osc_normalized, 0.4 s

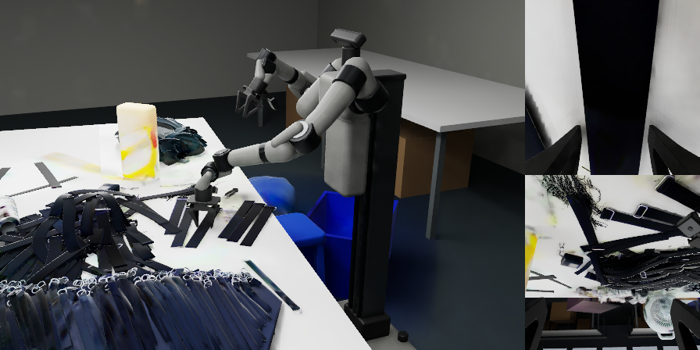R 278 -258 318, 57 0 -82, 4 100 3, 89. L 501 -13 12, 0 1 -100, -85 53 0, 47. Camera 951 1681 823, -34 -88 -34, -93 36 0

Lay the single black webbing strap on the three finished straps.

[0.000, 0.000, 0.000, 0.000, 0.000, 0.000, -0.98, 0.003, 0.001, 0.017, 0.007, 0.013, -0.010, 0.51]
